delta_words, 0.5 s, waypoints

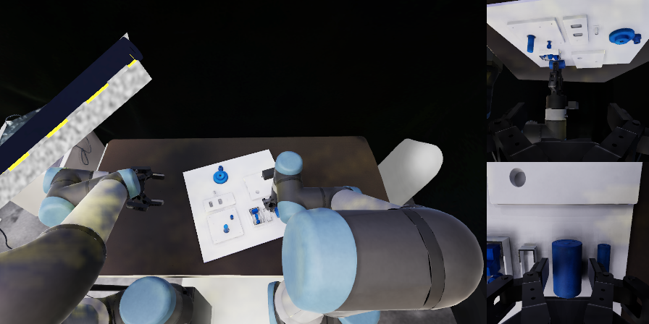R 121 897 423, 0 100 0, 95 0 31, 43. L -267 734 409, 90 42 13, -15 0 99, 85. Camera 934, -1 82 57, 100 1 0

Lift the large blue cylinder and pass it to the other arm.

R left 1 down 2 near 1 tipaway 0 close 40 L right 0 tipaway 0 open 1
